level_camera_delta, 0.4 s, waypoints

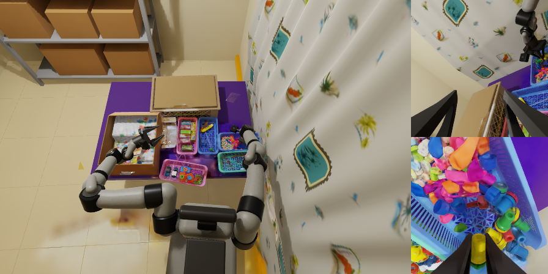R 280 1261 656, 8 99 11, 51 -14 85, 15. L -209 968 552, 88 -8 48, 38 73 -57, 52. Camera 1329, 2 88 48, 100 -2 0

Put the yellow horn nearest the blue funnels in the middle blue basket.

R351484512510474497495 L500500500500500500501
